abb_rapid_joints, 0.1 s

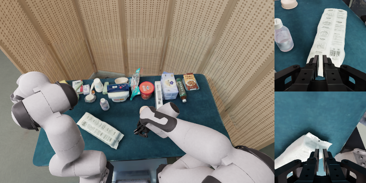R joints 36 -28 -5 -173 58 140 14, 224 -8 160, -16 58 -80, -97 -26 1, 8. L joints 6 19 40 -118 -31 86 119, 357 451 182, -19 -71 -67, -97 25 2, 8. Camera -93 -32 1136, 53 4 -84, 6 -100 0
T_ROB_R: MoveAbsJ [36.2,-28.2,-5.1,-172.8,58.3,140.1,13.6], vmax, fine, tool0;
T_ROB_R: g_MoveTo 8.2;
T_ROB_L: MoveAbsJ [6.1,19.4,39.7,-118.4,-30.9,86.5,119.4], vmax, fine, tool0;
T_ROB_L: g_MoveTo 8.2;

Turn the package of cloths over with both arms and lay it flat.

T_ROB_R: MoveAbsJ [44.6,-15.3,-8.4,-169.5,78.6,141.0,-5.5], vmax, fine, tool0;
T_ROB_R: g_MoveTo 0.0;
T_ROB_L: MoveAbsJ [15.2,35.5,35.0,-104.7,-34.9,75.7,127.3], vmax, fine, tool0;
T_ROB_L: g_MoveTo 0.2;
